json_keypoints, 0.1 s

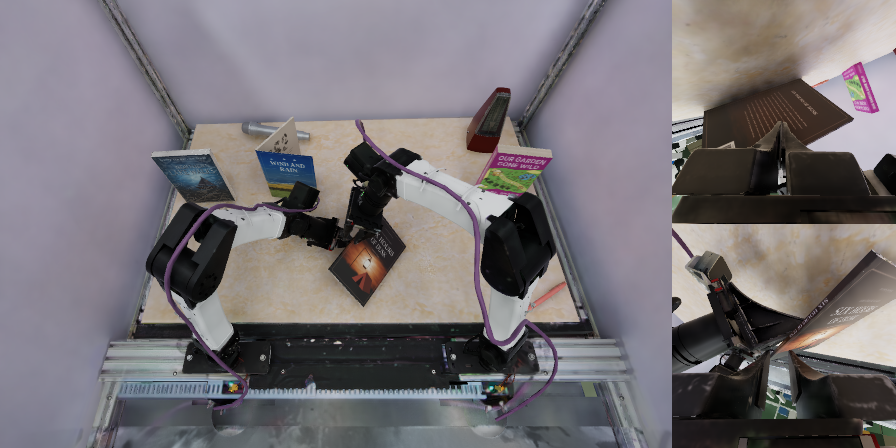R 262 9 134, 3 34 -94, -19 -92 -34, 24. L 269 3 75, 3 -71 -70, 87 -33 36, 0. Camera -108 20 863, 48 3 -87, 0 -100 -4
{"right": {"points": [259.0, -32.2, 247.3, 266.4, 29.0, 141.9, 257.8, -12.0, 126.9]}, "left": {"points": [266.2, 89.0, 159.3, 278.0, 0.1, 78.8, 260.5, 6.6, 71.6]}}

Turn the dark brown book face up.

{"right": {"points": [259.8, -34.3, 249.7, 269.2, 26.5, 144.3, 260.9, -15.1, 129.2]}, "left": {"points": [264.3, 91.3, 156.3, 275.9, 4.9, 73.2, 258.3, 11.6, 66.3]}}
